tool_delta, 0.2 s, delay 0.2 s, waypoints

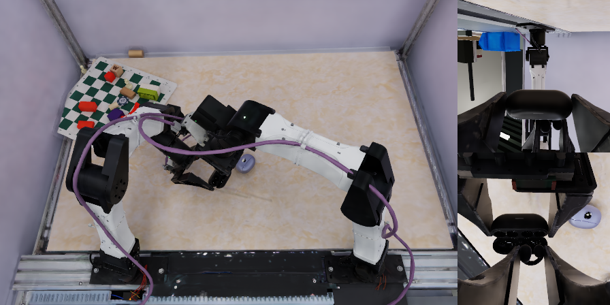R -45 793 383, -36 92 17, 47 2 88, 26. L -66 839 376, 70 58 -42, 49 3 87, 69. Camera 960, -3 88 47, 100 4 0

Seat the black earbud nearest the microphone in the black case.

R499502512501499499494 L500500500500501500459
